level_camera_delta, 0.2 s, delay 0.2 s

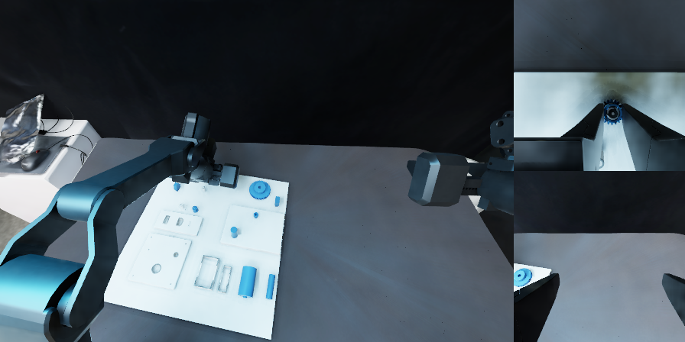R 288 256 198, -1 62 79, 100 3 0, 86. L -126 525 361, 7 90 43, 98 1 -18, 12. Camera 557, 2 81 59, 100 -2 0

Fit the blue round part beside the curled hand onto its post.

R500500500 L500500500501500500513
